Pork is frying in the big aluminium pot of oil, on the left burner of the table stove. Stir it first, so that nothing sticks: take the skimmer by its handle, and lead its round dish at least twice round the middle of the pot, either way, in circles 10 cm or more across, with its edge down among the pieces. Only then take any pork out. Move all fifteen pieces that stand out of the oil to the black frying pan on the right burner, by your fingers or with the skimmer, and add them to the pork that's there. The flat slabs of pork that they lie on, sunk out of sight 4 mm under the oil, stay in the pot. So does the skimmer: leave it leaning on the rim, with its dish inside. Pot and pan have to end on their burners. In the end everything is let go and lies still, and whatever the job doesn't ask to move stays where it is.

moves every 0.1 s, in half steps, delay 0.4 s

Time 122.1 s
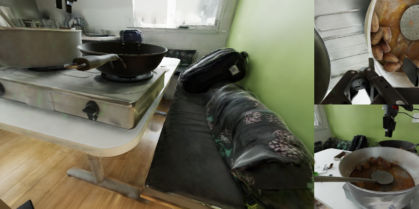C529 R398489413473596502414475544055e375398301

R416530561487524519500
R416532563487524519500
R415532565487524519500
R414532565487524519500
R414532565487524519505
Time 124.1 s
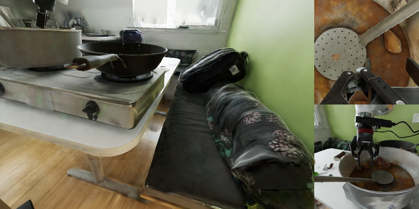C529 R347512436456589491450484585060e376413327

R471512524499502510500
R472512522499502510500
R474510520499502510500
R480506522499504510500
R484504521499504510500
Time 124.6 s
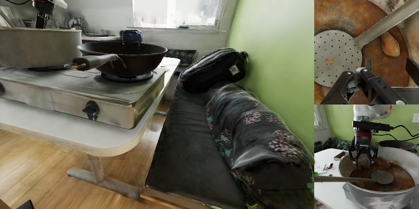C529 R345515437455589491451484586060e376415329

R487500519499502510500
R487498517499502510500
R487498517499502510500
R487498517499502510500
R488498515499502510500
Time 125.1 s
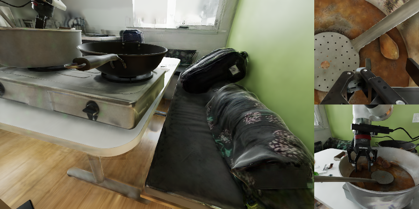C529 R343517438455589491451484586060e376416330

R491500512500502508500
R495498505
R500498500
R500496498
R501496496
R500496494
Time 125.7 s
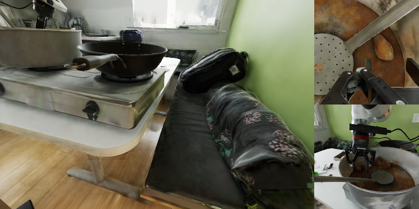C529 R341517440452587492453482587060e376417332

R500498494
R500498494
R502498492
R501498494
R501498494
R503498497
R503498497
R503498497
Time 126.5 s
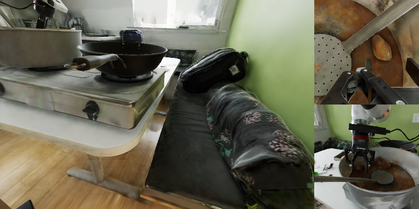C529 R341516440451587492453482586060e377418332

hold
hold
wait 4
R500502498
R495512497
R488522497
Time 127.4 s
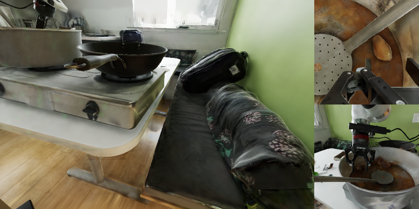C529 R341516440451587492453482586060e377418332

R478538497
R471548501
R473544508
R474544514
R477542517
R479540517
R481536518
R482530520
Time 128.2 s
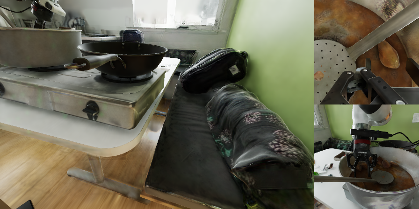C529 R338521437451586489452484586060e376418332

R482526520504500499500
R482522520503500497500
R484520521499500496500
R488520522496500493500
R492518525492498490489
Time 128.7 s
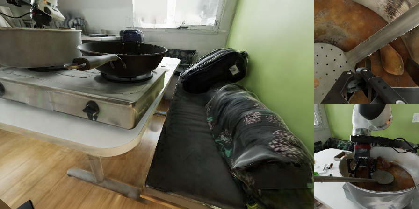C529 R336525436451586489452484586060e375419333

R496518524490498489489
R498520524492500490485
R500524525494500490493
R503522521496500493460
R505518520496500493460
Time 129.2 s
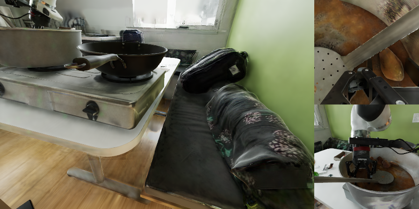C529 R334526436452587486451486586049e375420335

R506518518496502493462
R507520514496502493471
R507522514496502493475
R507520514498500491475
R507520514498500491475
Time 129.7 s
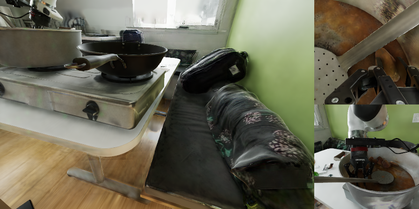C529 R333526437452587485450487586025e374422336

R507520514498500493490
R507518514
R507516512
R507516512
R507518512
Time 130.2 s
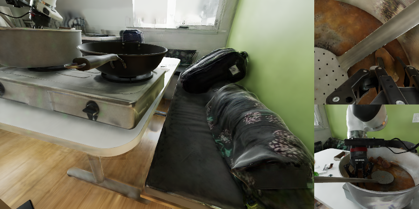C529 R333527437455587483450490586025e374423337

R507518512
R507518512
R507504506507502489490
R506490500510502484490
R515488500518502471490
R520486501524504461490
R527490501528504453490
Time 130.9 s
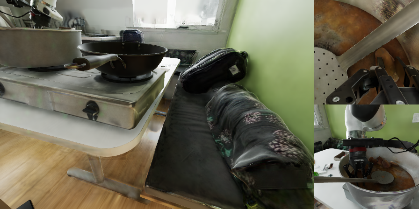C529 R333527438455587482450491586025e373423337

R532494498529504452477
R533502494529502452477
R535508490530502454478
R530508489523502467537
R526506486515500481537
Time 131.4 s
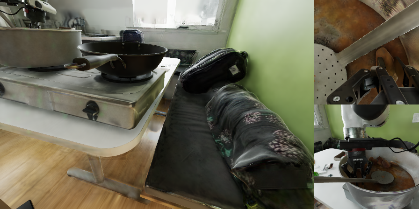C529 R335526439475596491449494586023e368418334

R526504486510500492536
R517500490507500498526
R511496490506500500517
R505492489506500500508
R499492487
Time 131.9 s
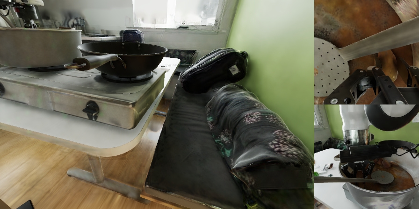C529 R338527440495600501448496586046e362414330

R497494487
R497496489
R497500495
hold
R497504503
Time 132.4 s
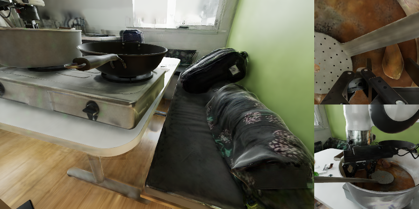C529 R340527439495600504448494586059e362413329

R497502503
R504470507
R512438511
R512440511
R507452504
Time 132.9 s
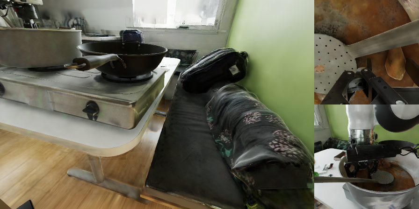C529 R340526438496600504448494586059e362411327

R500474498
R497490495493496502500
R497498495493496502500
R497498497493496502500
R496498499495498503500
R495498503
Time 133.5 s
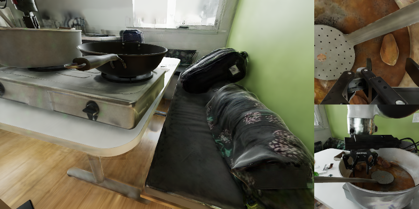C529 R341519440496600507449492586059e363410325

R495500505
R495502505
R497504505
R497504503
R500504502
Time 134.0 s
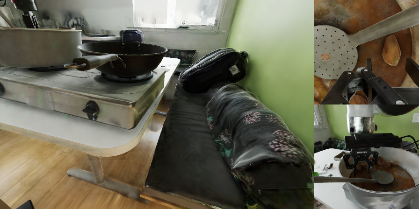C529 R341518439496600504449494586059e363410325

hold
hold
hold
hold
hold
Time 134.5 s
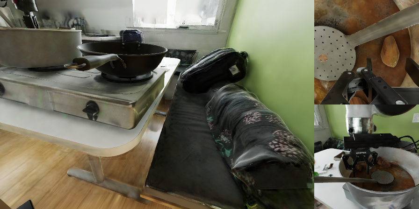C529 R341519439495600504449494586059e363410326

hold
hold
hold
R504490501501502511500
R505482503502504523500
R515484508502504532500
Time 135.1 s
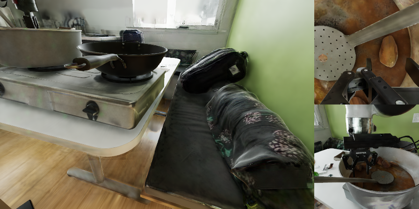C529 R341519439495600504449494586059e363410326

R522488510504506534500
R522492510506506533500
R513498507505504522500
R503504503505502512500
R496508499
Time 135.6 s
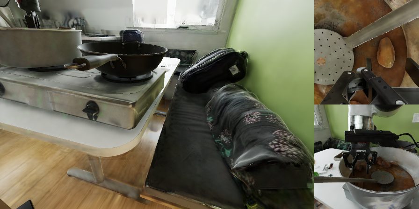C529 R342517440480598504452487587059e366410325

R492510498
R494510499
R498510500
R502508499
R502504499
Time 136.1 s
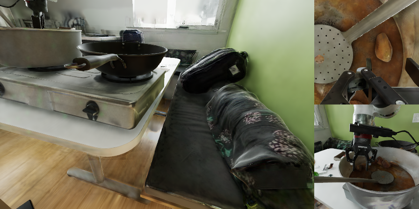C529 R343516441470595505454481587059e369410325

hold
hold
R502496499
R502496499
R502496499
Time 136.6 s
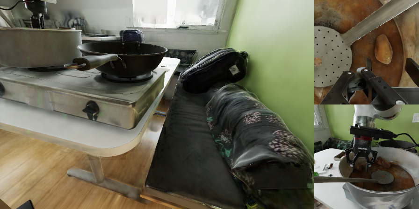C529 R343517441471595506455480587059e369410325

R502496499
R501496496
R501498496
hold
hold
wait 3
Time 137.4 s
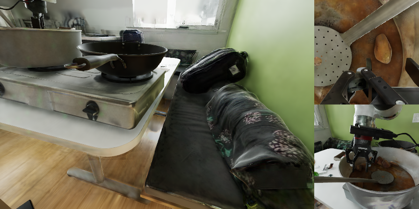C529 R343517441471595507455480587059e369410325

hold
R498510500
R496520499
R489536501
R486548505
R485544509
R483544512
R482542514
R482540516
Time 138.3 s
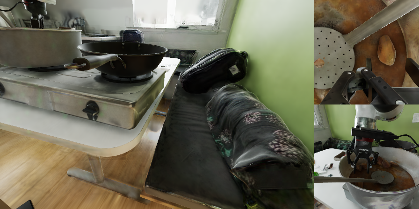C529 R343520440471595506455481587059e369410325

R484536515
R486530515497500497500
R488524515495500497500
R489518518489500493500
R491516520484498490500
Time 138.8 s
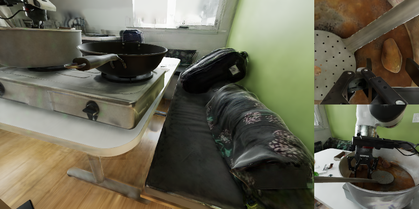C529 R341526439471595506455481587059e369412327

R495514521481498487490
R496514524481498487490
R499518522485498488483
R501522521488498491490
R503520519492500492460
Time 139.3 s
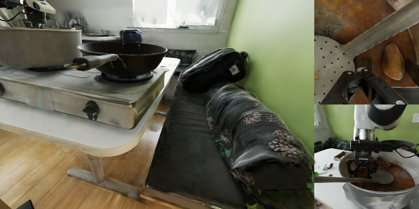C529 R339527439472596501454486588056e368414329

R507520512494500492462
R508516510494500492465
R509518506494500492474
R509518506494500492475
R509518506493500494475
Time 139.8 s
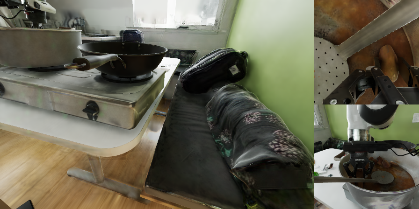C529 R338528441474596497454490588026e367417332

R509516506
R509514506
R509514506
R509514506
R509514506
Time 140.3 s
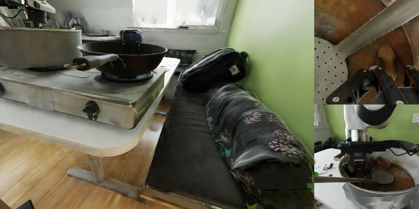C529 R338528441476597495453493588025e367418333

R509514506
R528476497
R548436489
R573406479
R590382471
R593380466504494499490
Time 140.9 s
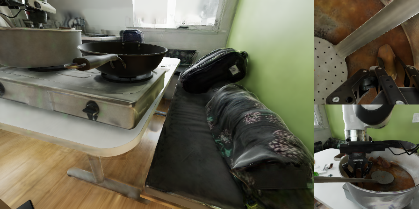C529 R338528441476597494453494588025e367417333

R588390462504492499490
R580412460504492501490
R574430461504492501490
R550454467503492503490
R548458467503492503490
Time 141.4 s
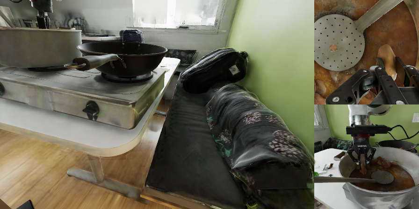C529 R355512439479597493454496589025e370413328

R552456466503492503490
R539460469505492503490
R547454469505492503490
R554450466505492503490
R539456469503492505490
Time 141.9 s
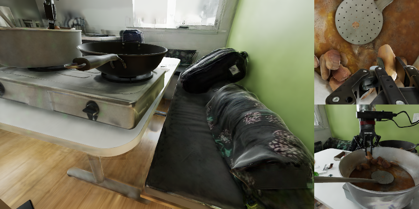C529 R368504435480598493453497588025e373409323

R547452469505492505490
R551450470505492505490
R537456476505494505490
R545454476505494505490
R551450476505492505490
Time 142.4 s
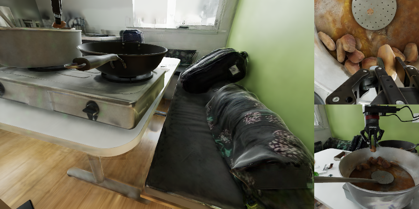C529 R380498431481598493451497587025e375407319

R537458483505492505490
R546458481505492505490
R552460480505492503490
R566464477505492503490
R576468476505490503490
